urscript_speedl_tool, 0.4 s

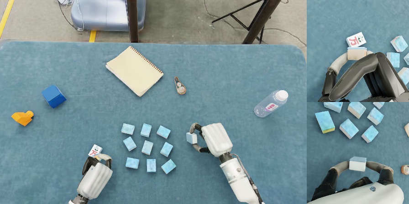R 165 812 192, -47 86 21, -22 -35 91, 33, tips 19 99 119, 11 130 138, -7 84 84, -21 83 75, -38 86 70. L -183 806 110, -9 84 54, 76 -29 58, 32, tips 20 91 122, 39 123 141, 37 80 84, 47 79 68, 61 80 57. Camera 872, 2 92 38, 100 -2 0

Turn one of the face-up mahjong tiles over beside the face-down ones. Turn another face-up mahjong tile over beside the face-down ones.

speedl(in_tool([0.032, 0.016, 0.048, 0.03, 0.73, 0.71]), a=5) # right
rq_move(217) # right
set_thumb([0.000, 0.000, 0.000]) # right
set_index([0.000, 0.000, 0.000]) # right
set_middle([0.000, 0.000, 0.000]) # right
set_ring([0.000, 0.000, 0.000]) # right
set_little([0.000, 0.000, 0.000]) # right
speedl(in_tool([-0.055, 0.026, 0.003, -0.19, 0.77, 1.04]), a=5) # left
rq_move(208) # left
set_thumb([0.000, 0.000, 0.000]) # left
set_index([0.000, 0.000, 0.000]) # left
set_middle([0.000, 0.000, 0.000]) # left
set_ring([0.000, 0.000, 0.000]) # left
set_little([0.000, 0.000, 0.000]) # left
